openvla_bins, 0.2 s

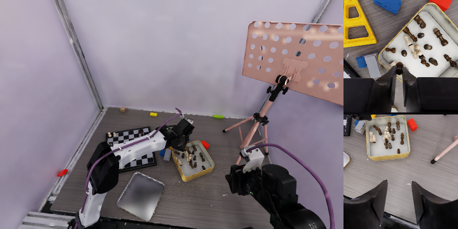R 227 223 578, -23 -22 95, 97 -16 20, 45. L 49 166 822, 26 16 95, 91 29 -29, 11. Camera 828, 3 -71 -71

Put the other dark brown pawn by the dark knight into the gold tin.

128 128 128 128 128 128 134 147 132 126 129 136 137 0
